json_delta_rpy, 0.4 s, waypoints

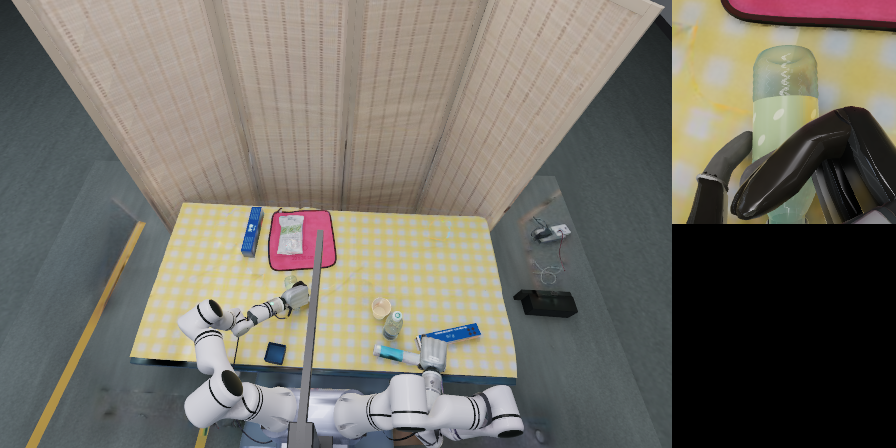R 214 -344 127, 17 24 -96, 98 -15 14, 68, tips -17 86 132, -25 143 137, -30 87 92, -42 91 72, -59 88 68. L 442 137 35, 42 26 -87, 29 -95 -14, 49, tips 6 89 123, 25 130 140, 32 81 94, 39 80 74, 53 87 60. Camera -103 -29 1418, 54 1 -84, 6 -100 3

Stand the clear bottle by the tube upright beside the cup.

{"right": {"position": {"x": -0.2, "y": 0.3, "z": 0.1}, "grip": 0.63, "thumb": {"thumb_x": 0.0, "thumb_y": -0.1, "thumb_z": 0.1}, "index": {"index_x": 0.0, "index_y": 0.1, "index_z": 0.0}}, "left": {"position": {"x": 36.8, "y": -75.8, "z": 62.5}, "rotation": {"roll": -8.8, "pitch": 20.3, "yaw": 11.5}, "grip": 0.26}}
